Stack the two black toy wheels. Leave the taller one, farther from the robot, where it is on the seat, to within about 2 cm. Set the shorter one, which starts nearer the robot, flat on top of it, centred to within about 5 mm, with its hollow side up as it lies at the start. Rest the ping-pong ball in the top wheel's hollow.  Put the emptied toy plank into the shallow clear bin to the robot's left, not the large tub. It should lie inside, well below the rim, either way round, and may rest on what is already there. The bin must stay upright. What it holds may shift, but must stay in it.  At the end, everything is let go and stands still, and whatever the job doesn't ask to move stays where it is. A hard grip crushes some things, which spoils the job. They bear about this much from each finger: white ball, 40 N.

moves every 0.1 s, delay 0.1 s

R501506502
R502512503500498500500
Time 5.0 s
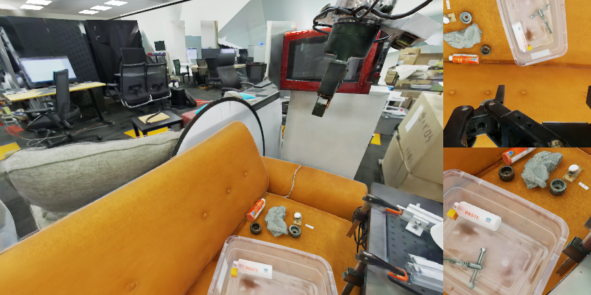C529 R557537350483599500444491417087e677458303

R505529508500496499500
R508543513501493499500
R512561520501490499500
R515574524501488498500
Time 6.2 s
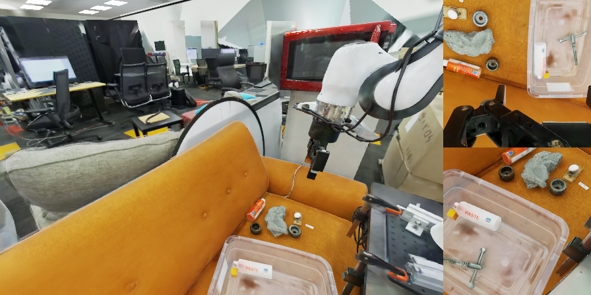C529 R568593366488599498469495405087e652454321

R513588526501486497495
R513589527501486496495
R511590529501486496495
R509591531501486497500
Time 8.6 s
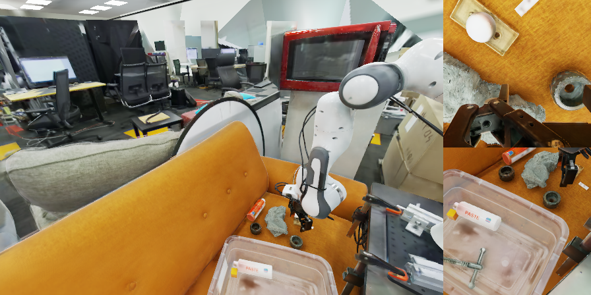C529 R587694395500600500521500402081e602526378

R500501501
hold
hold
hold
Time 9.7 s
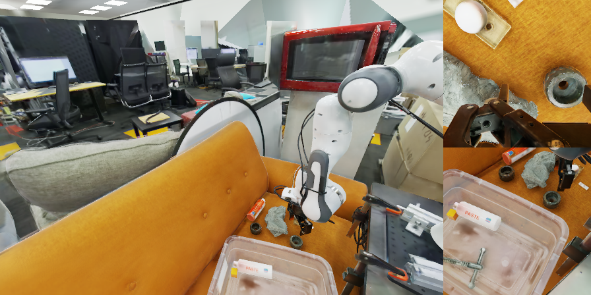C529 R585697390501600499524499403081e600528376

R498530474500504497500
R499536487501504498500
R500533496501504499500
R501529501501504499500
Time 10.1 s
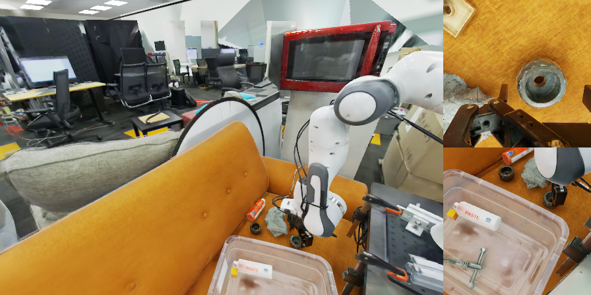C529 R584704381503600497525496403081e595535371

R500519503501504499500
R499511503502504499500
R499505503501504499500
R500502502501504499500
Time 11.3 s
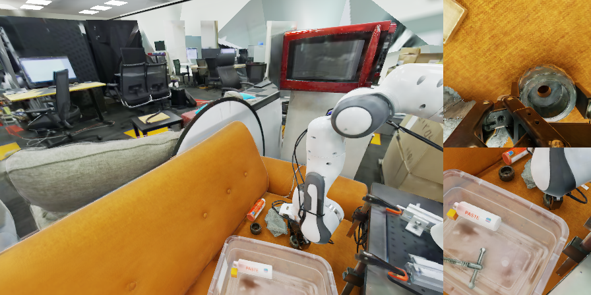C529 R584710381504600498521497402060e594542370

R501500500500500500460
R501500500500500500460
R500493500
R500485501
R496464502
R492443503
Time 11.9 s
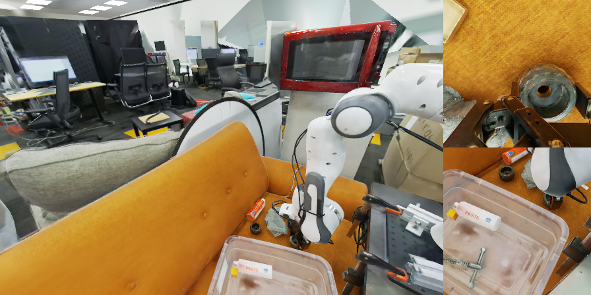C529 R584710382504600498521498402060e594540370

R475430506
R462423508499499500490
R442438511499499500490
R429456514
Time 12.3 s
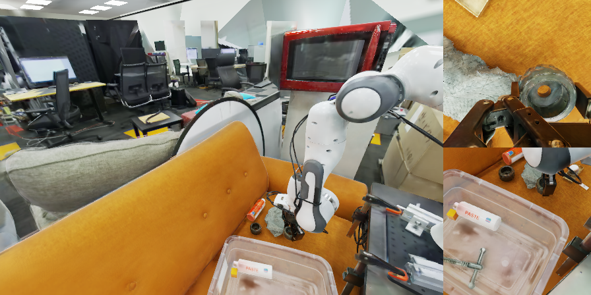C529 R574697386501600500521500402060e592530368

R424477516500500500490
R421494519
R436514517
R452530516
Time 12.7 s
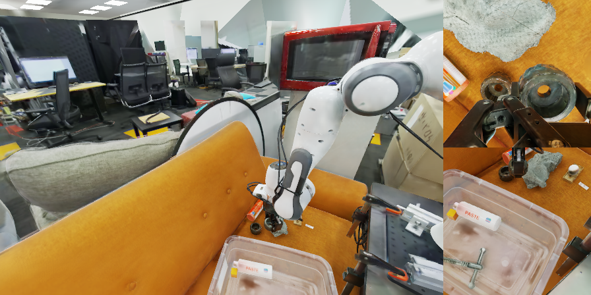C529 R550688390500600500522500402060e588524360

R474537513
R489538510
R497528508
R498516506
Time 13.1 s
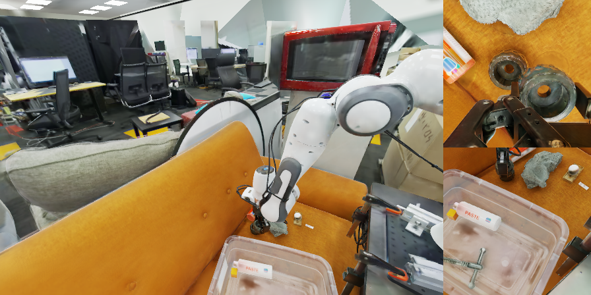C529 R541695393500600501522501402060e586533358

R498506505
R498501504
R500499503
R501499502
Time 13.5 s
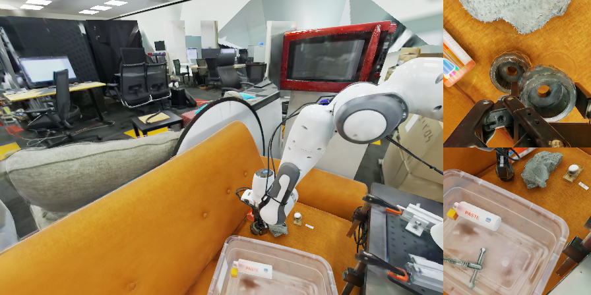C529 R540698394500600501522501402060e586537358

R502499502
R502500501
hold
hold
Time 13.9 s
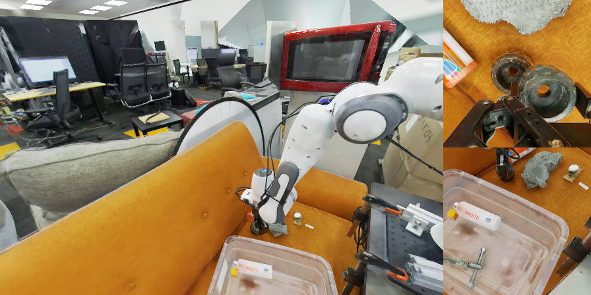C529 R540698394501600500522500402060e586537358

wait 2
R499500505
R498500511498500499490
R497503520497500497490
R495506529496499496490
R495513527496499497490
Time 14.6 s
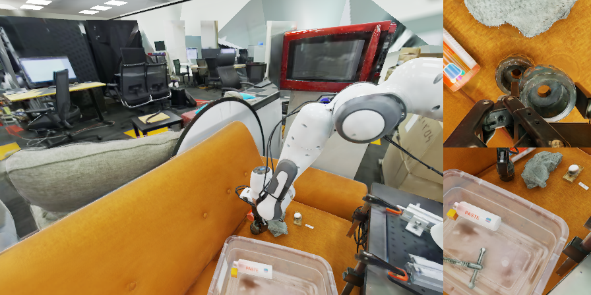C529 R541698397503600498520497402060e586538360

R495520521497498498490
R496523512499497499490
R497524505500496500490
R496519501500496500490
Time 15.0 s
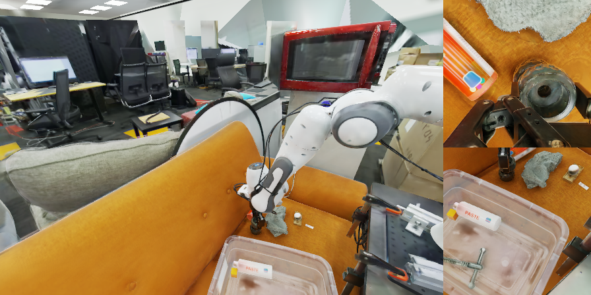C529 R540701403506600495518494402060e589543362

R496512501500496500490
R496506502500497500490
R496503502501497501490
R497501501501497501490
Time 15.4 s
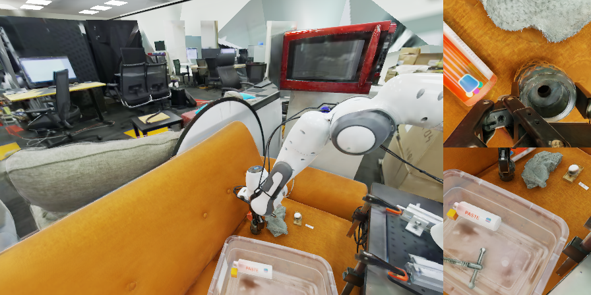C529 R540705403506600494519493402060e589547362

R498502501501497500490
R499502501
R499502500
hold
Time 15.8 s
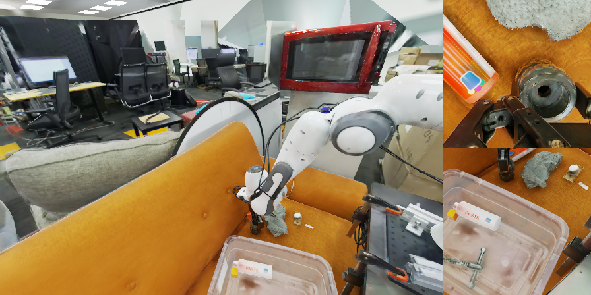C529 R540705403506600495520494402060e589547362

hold
hold
hold
hold
R500500500500500501518
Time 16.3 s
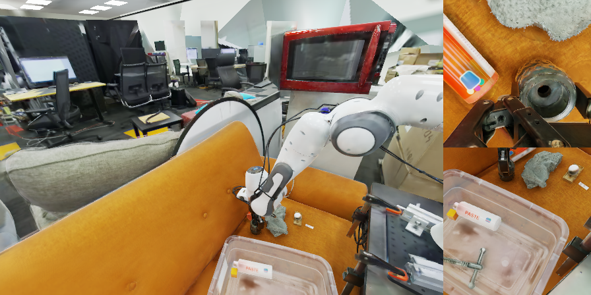C529 R539705403506600495521494402060e589548362

R500500500500500501518
R500493501500500501518
R500486501500500500512
R505473501
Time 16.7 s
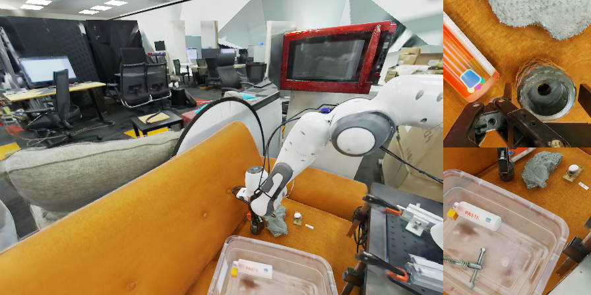C529 R539705403506600496522494403076e589547362

R511460502
R532461505500500500500
R552465508
R577475511500501501492
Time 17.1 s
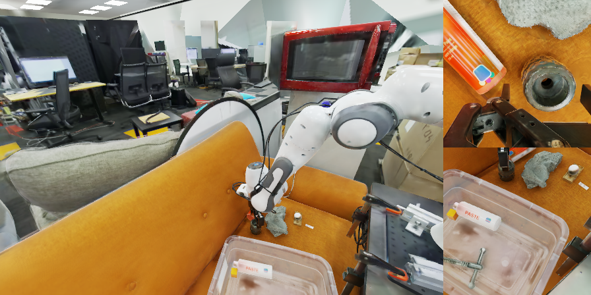C529 R540699406505600497522496403077e589542364

R592482512500501502492
R599486511500500502488
R599486508499500503495
R591484506499500503492
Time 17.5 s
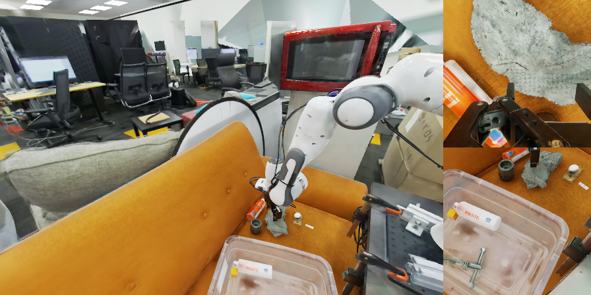C529 R565698414504600500522499402066e596535373

R584483505499500503500
R569482502499500503495
R557482500499500503500
R538483497
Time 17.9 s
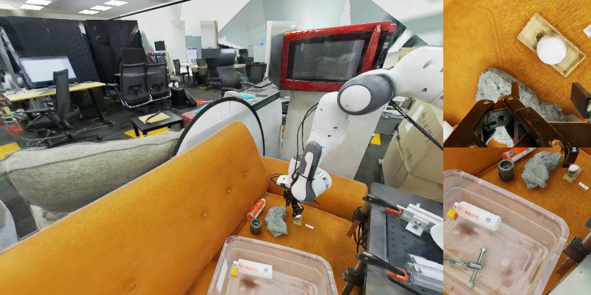C529 R591698419502600501522501402059e608532384

R525484495
R512485493
R504486492
R500486492
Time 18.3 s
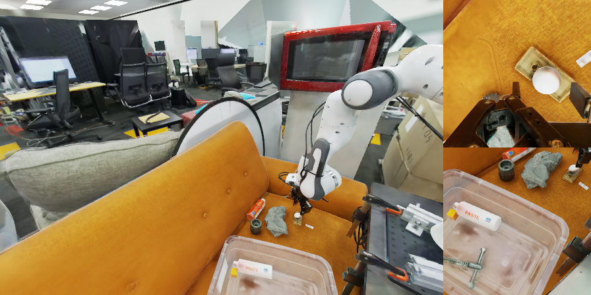C529 R599698420501600501522501402058e615530388

R500487492
R501487493
R502487493
R502489494
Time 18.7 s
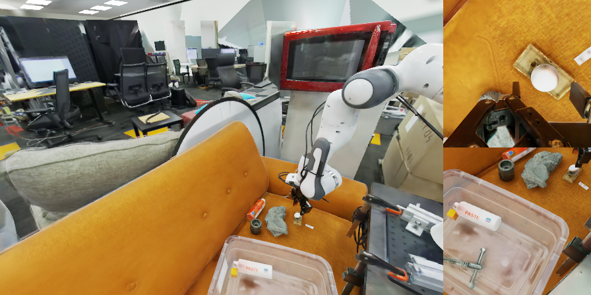C529 R599697419501600501522501402058e615529388

R502491496
R502495498
R501499499
hold
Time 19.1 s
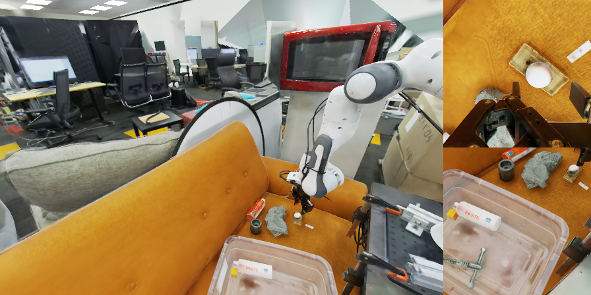C529 R599694418500600500522500402058e616526388

R500503500
R499503501
R499503501
R499503501
R499503502
R499503502
R500503502
R499503502
R499503502
R499503502
R500503502
R500502501
hold
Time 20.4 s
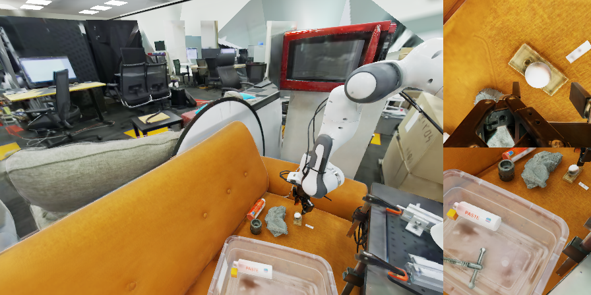C529 R599694418500600500522500402058e616526388

hold
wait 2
R500507500
R500515500
R500528500
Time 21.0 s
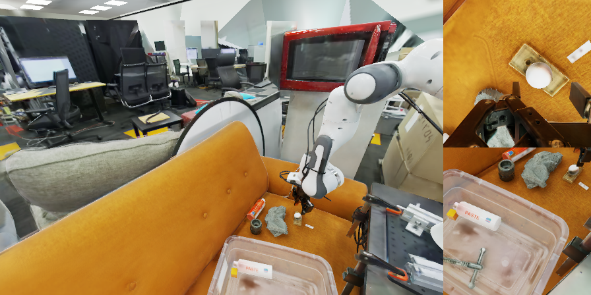C529 R599695418500600500522500402058e616528388

R500540500
R500539501
R500535502
R499523503
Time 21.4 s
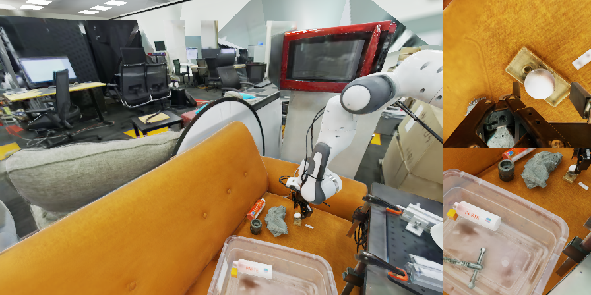C529 R599703417500600499522499403058e616535389

R499512504
R499505504501501500492
R499501503500501500492
R500500502500501500487
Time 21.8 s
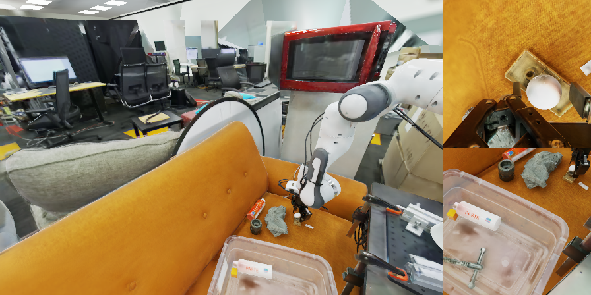C529 R599708417500600500522500403053e616540389

R500501501500501500494
R501501500500501500490
R501501500500501500495
R501501500500501500491
